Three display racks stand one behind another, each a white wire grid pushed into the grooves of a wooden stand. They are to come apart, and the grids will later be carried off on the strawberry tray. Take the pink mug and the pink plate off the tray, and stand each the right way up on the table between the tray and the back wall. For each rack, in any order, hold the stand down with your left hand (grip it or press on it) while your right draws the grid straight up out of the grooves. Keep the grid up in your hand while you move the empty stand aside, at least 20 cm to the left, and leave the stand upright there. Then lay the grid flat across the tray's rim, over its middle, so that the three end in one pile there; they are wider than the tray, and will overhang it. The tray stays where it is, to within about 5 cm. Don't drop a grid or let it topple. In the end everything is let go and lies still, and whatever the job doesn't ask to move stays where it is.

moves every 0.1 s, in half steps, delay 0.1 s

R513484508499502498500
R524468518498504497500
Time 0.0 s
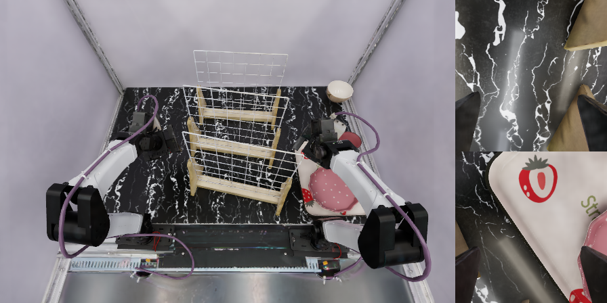C559 R574687360522579557582517445088 L439690365514584552595473518089

R547440533495506496489
R568410550496508493490
R586396560496508491478
R594400552493506490485
R589428541489504491474
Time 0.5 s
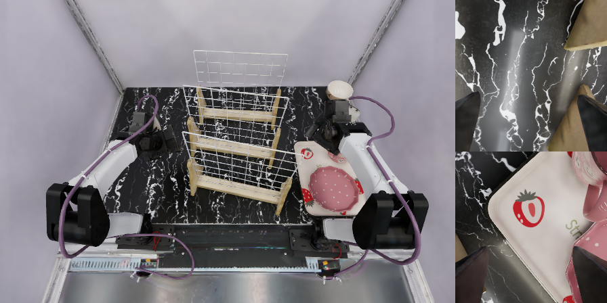C559 R587674370529579554578514438064 L439690365514584552595473518089

R582450536486504490484
R574464534487502492489
R569484533488502493493
R563494529493502493494
R554500526496502493495
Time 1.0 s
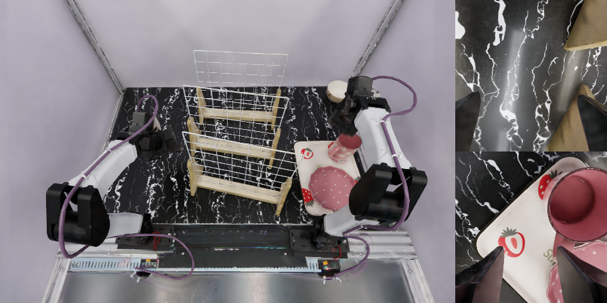C559 R602670377534582545574506433043 L439690365514584552595473518089

R544498526498500494500
R536488529501500494500
R528488524505500494500
R522490521505498494500
R518494519507498496500
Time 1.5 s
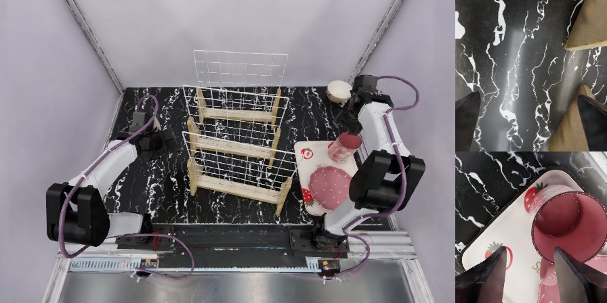C559 R607673379535584541574502433042 L439690365514584552595473518089

R518500519507500496500
R517506518507500496500
R516510516505500497500
R513514513
R514508510
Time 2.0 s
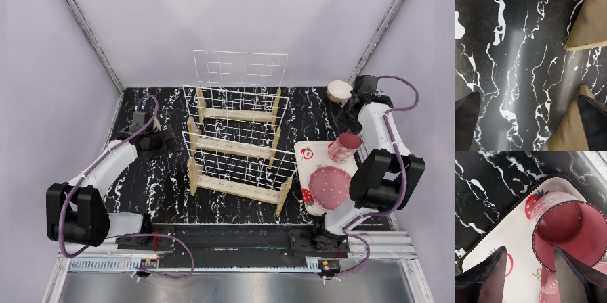C559 R608674380536583543574503433042 L439690365514584552595473518089

R511504509
R510502508
R508502509
R509502506
R507502507
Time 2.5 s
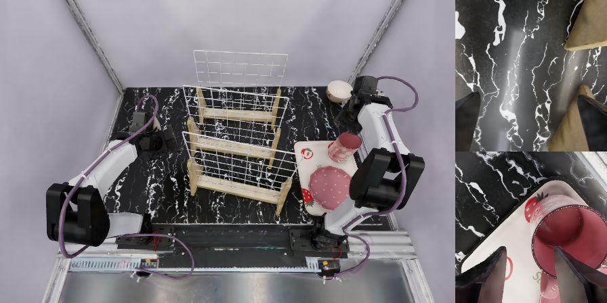C559 R609675381536582543574503433042 L439690365514584552595473518089

R505500504
hold
hold
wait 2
R502524499
R503548498
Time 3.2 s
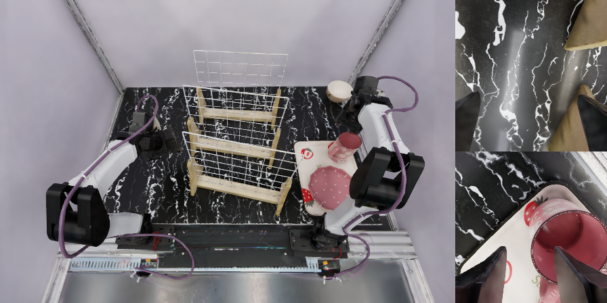C559 R610675382537582544574503433042 L439690365514584552595473518089

R502564496500500500492
R503560501502500499492
R502538511504500499493
R503524515506500498500
R503514512506500498500
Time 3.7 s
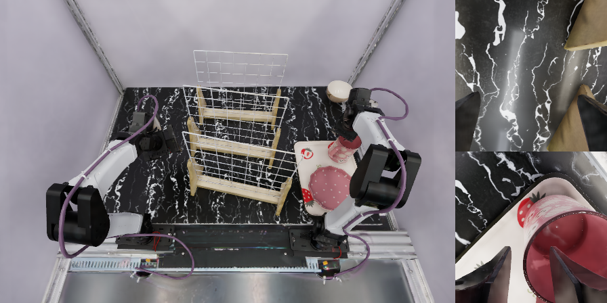C559 R610687380537583542574501433033 L439690365514584552595473518089

R503510508
R501506504
R501504504
R499502503500500500467
R500504500500500500467
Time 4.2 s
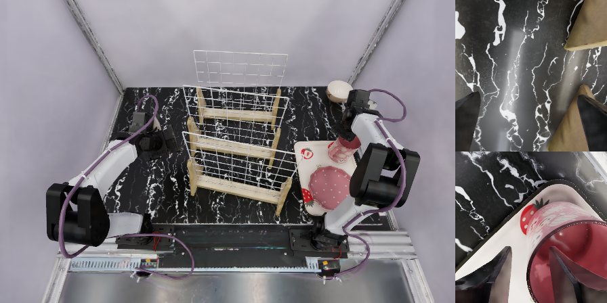C559 R610688381537582544574502433020 L439690365514584552595473518089

R499504498500500500480
R499504498500500500495
R499504498500500500495
R499504498500500500495
R497482499
R498462501
R499430513
R500400522
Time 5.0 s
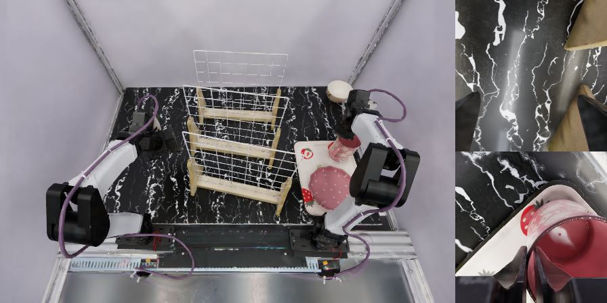C559 R610688381536583542574502433006 L439690365514584552595473518089

R502402525
R506408527511502495495
R508428519514502493495
R506442513510502493495
R508442516513504494495
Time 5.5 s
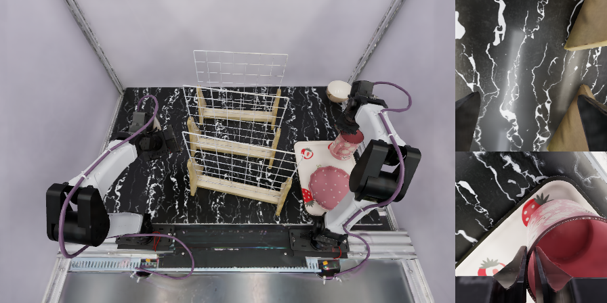C559 R609683381534586538574500433006 L439690365514584552595473518089

R509440520516502492495
R511442524516504492495
R510450522516502492495
R507460514512502492495
R506474505508502494495
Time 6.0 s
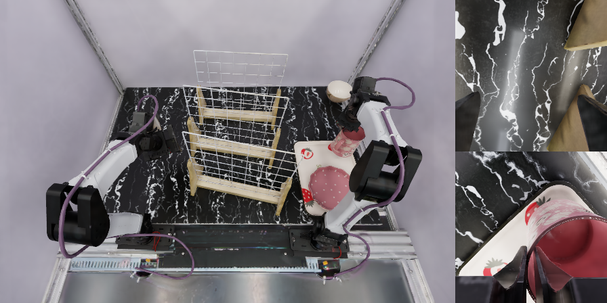C559 R610678384535584541574502433006 L439690365514584552595473518089

R504480502507502496495
R503482501505502497495
R501484502505500497495
R501490502
R499496503
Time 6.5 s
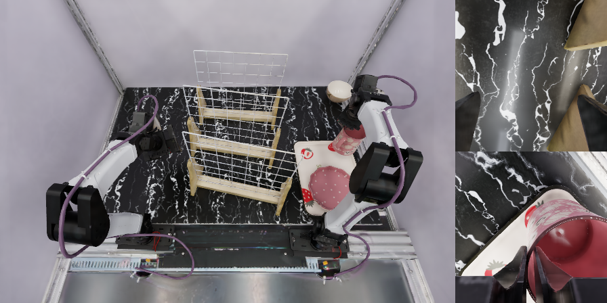C559 R611676383537583542573502432006 L439690365514584552595473518089

hold
R502502503
R501502504
R501500516498490501495
R501496526498482501495
R501492548497466502495
R499498563493454504495
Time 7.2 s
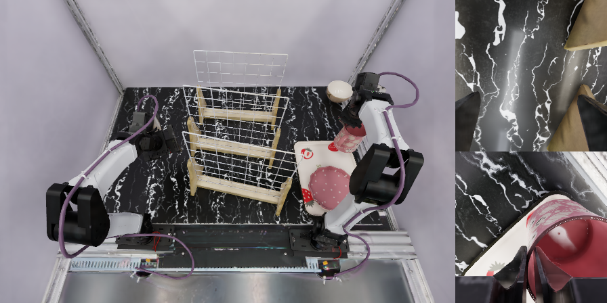C559 R611671386537580547577502436006 L439690365514584552595473518089

R498514572487444506495
R494528569484438508495
R494532562482434510495
R493530558484432508495
R491530557487432509495
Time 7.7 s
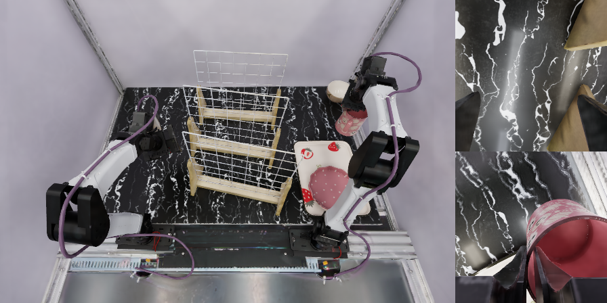C559 R612668401521581555593501463006 L439690365514584552595473518089

R488532557488430508495
R484540555490430510495
R483546553490430510495
R481562547492430510495
R480572542493432512495
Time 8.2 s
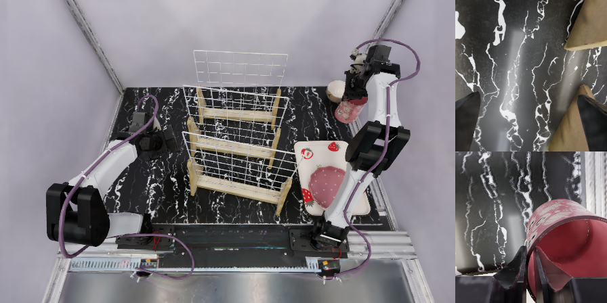C559 R612669414503581558600499497006 L439690365514584552595473518089

R481568525493446512495
R481568515495458513495
R481562508496468512495
R483556507499474513495
R486560507499478513495
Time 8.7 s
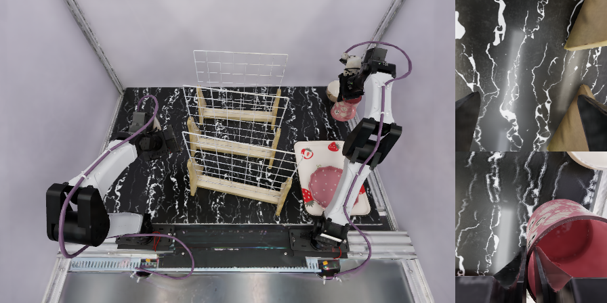C559 R611675418491583556598498517006 L439690365514584552595473518089

R487568509497480514495
R487562506497484514495
R490558507498486516495
R489560505498488516495
R488562503497490517495
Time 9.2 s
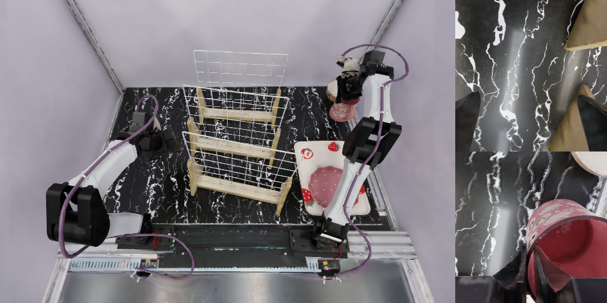C559 R611679419489582555597498523006 L439690365514584552595473518089

R488564503496490515495
R487556502498490516495
R488550503500490514495
R487546502498490516495
R487534502498492516495
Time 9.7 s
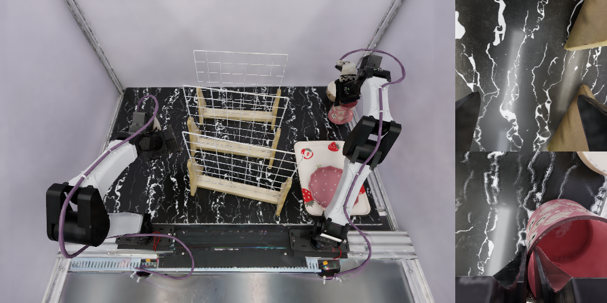C559 R611684418488583554597499523006 L439690365514584552595473518089

R488528503500492514495
R488528503500492514495
R488528503499492513495
R487528502498492511495
R487526499497494509495
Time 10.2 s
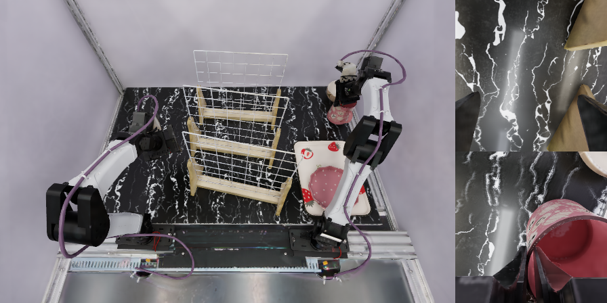C559 R611685419485582555597501525006 L439690365514584552595473518089

R486516497497496507495
R491504497
R494494499
R498492501
R500492500
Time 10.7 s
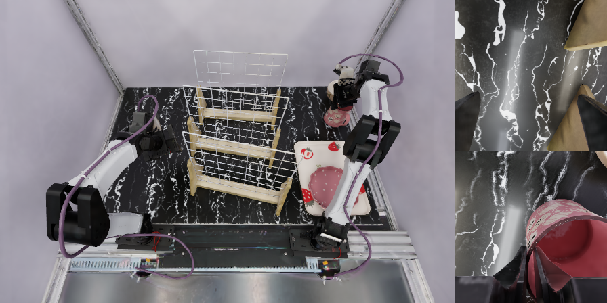C559 R610688419481582553596505527006 L439690365514584552595473518089

R499492498
R499492498
R499492498502500499525
R500492500502500499525
R501494497500500500521
R495502486494502502500
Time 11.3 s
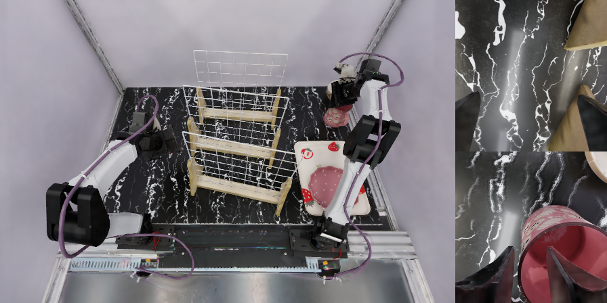C559 R610687421482580557596503527029 L439690365514584552595473518089

R494510480491502504500
R494514480489502505500
R495514482489502505500
R497490481491502504500
R499460484492502503500
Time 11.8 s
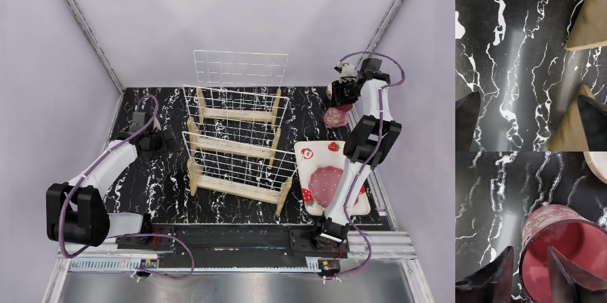C559 R610686419481581555596504527030 L439690365514584552595473518089

R509422470496506505500
R520400455498510508500
R524440425491514516500
R526464403486520522500
R522472398487522523500
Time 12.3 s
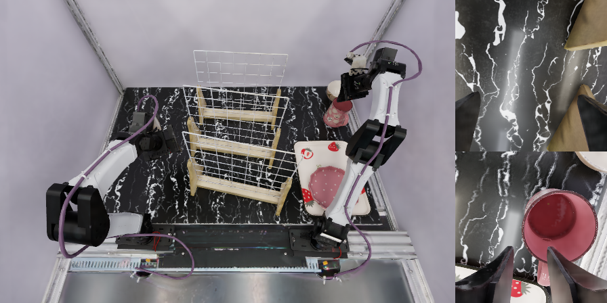C559 R614671411481581556597507522030 L439690365514584552595473518089

R510480423492516520500
R504492432495516521500
R501508430493516522500
R502516417491518526500
R509506438496516519500
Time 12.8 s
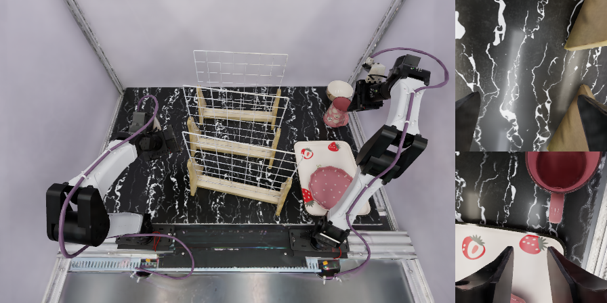C559 R615667393478582552598519510030 L439690365514584552595473518089

R508504441501518519506
R502510438501518519506
R497520425499518523500
R502514443501516519500
R505516446502516518500
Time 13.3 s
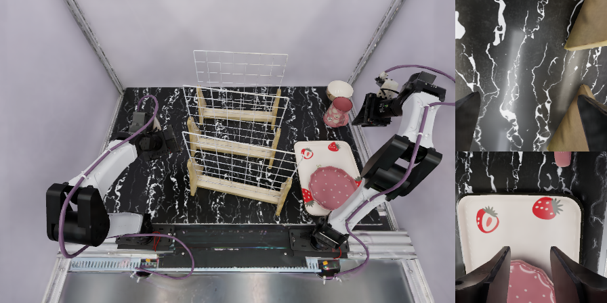C559 R616667377477581553596529498035 L439690365514584552595473518089

R502524443502518518500
R498536429499520523500
R502528443501518519500
R502526446502516518500
R495528443502516518500
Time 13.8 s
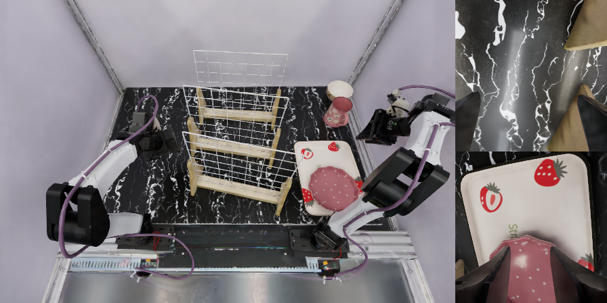C559 R617670365476580556592537487035 L439690365514584552595473518089

R492536428499518520500
R494528441500516517500
R489526445501516516506
R482530442502516518506
R475538428501520519500
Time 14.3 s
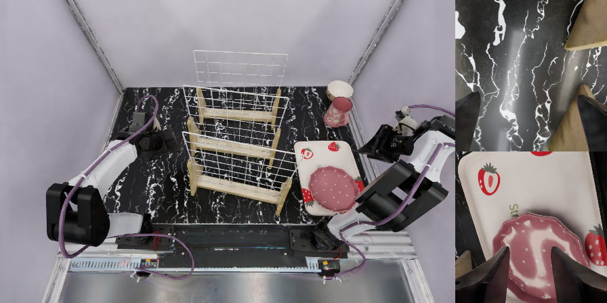C559 R615674350477578559586544476040 L439690365514584552595473518089

R482532442500516517500
R486534444500518517500
R490538442501520519500
R487552424499526523500
R489540445498518518500
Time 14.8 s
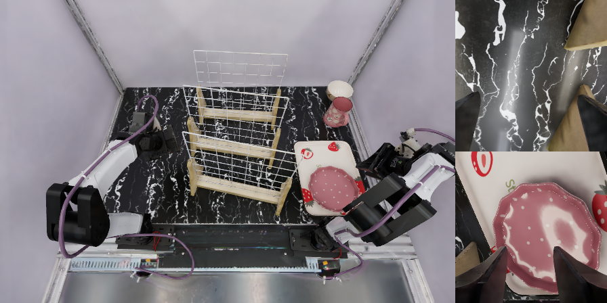C559 R613679335481577561577550461041 L439690365514584552595473518089

R493538447499518520500
R496540445500520522500
R494546438498524526500
R493544437498524526500
R489534452501520523500
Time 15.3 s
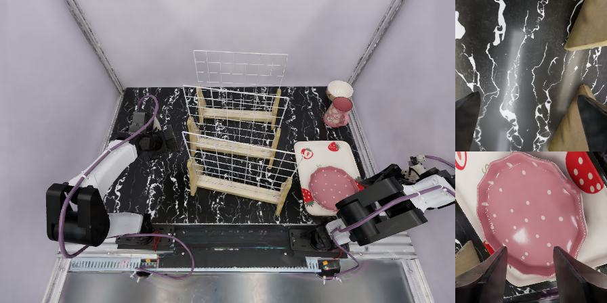C559 R615684324487576563566554448041 L439690365514584552595473518089

R486532459503516522500
R485528464502514521500
R483524475503510519500
R483524485502506518500
R480526489502504518500
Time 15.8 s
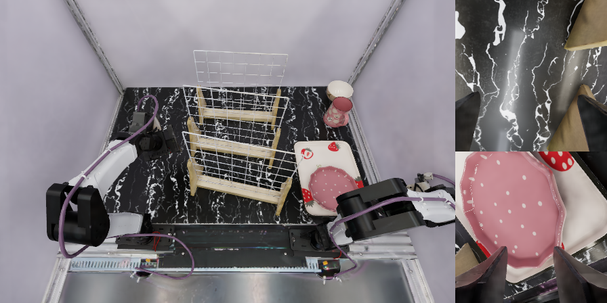C559 R616688316491576564557557440041 L439690365514584552595473518089

R483526492504502517500
R484528491504504517500
R486528493504504517500
R486530493504504517500
R486524497504502517500
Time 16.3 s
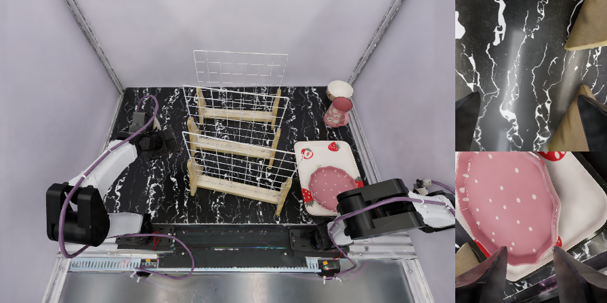C559 R615691314491576564553558438041 L439690365514584552595473518089

R488520501505500514500
R489518502505500514500
R488516503505500514500
R488516503505500514500
R488516503505498514500
R489514502503498512500
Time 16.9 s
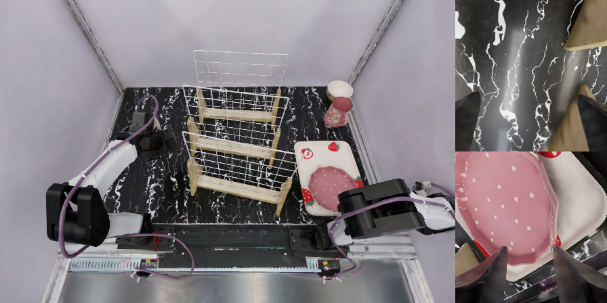C559 R614692313490575565551560438041 L439690365514584552595473518089

R494508502503500508500
hold
hold
hold
hold
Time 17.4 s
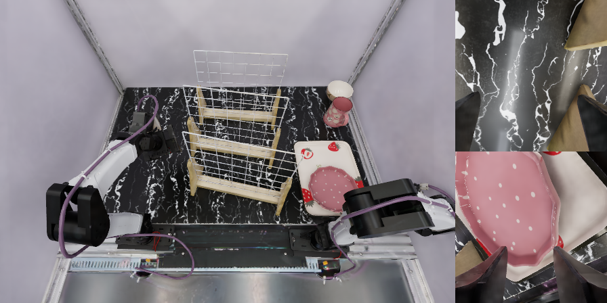C559 R614693314487574566549562439041 L439690365514584552595473518089

hold
R501520504500496500500
R504540509
R500560514500494500494
R501570516499494498494
R502562518499494496489
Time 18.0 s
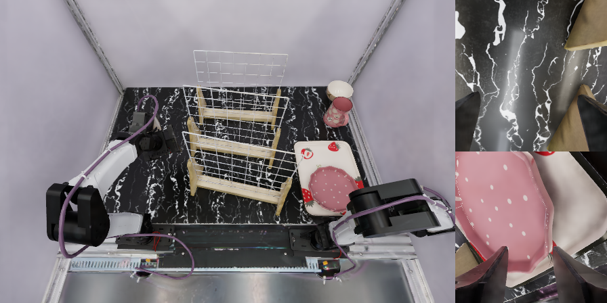C559 R612701315485574566549564440035 L439690365514584552595473518089

R507550517499498496493
R511536512499500496492
R511528512
R507522510499502496495
R504518509
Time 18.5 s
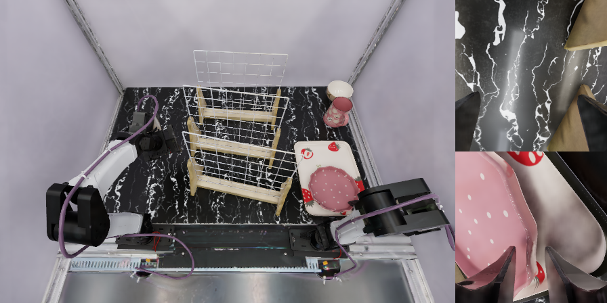C559 R612708316485573566550563441025 L439690365514584552595473518089

R499516506
R501516502
R502516499494498499492
R502516496492498498492
R502516496492498498494
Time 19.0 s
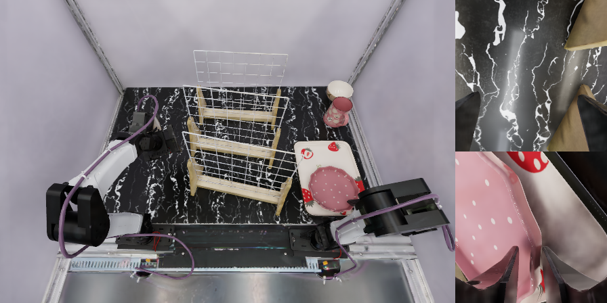C559 R612708318485572568549565442018 L439690365514584552595473518089

R499512496492498498500
R499512496492498498500
R500512493493498500500
R500512493492498498485
R500510493492498498485
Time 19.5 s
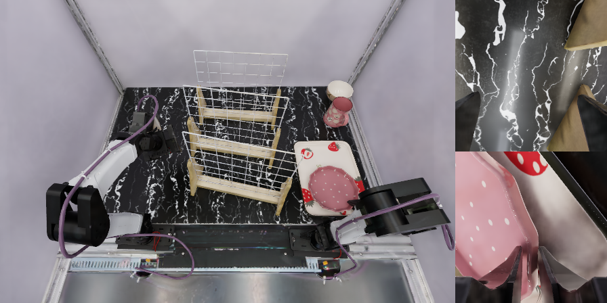C559 R612709318485572568550565442014 L439690365514584552595473518089

R500510493492498498487
R500510493493498500487
R502510492493498497487
R502506492491498497490
R500502493489498495490
R500494493484498491490
R500488493482500488490
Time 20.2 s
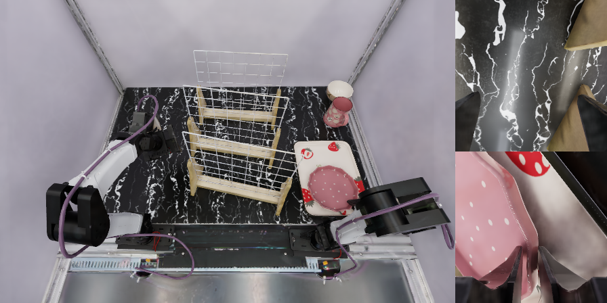C559 R612708319484572567550565442014 L439690365514584552595473518089

R500476493479500483490
R499468491475502481490
R496454493466502475490
R494442495461502471490
R493430497456504467490
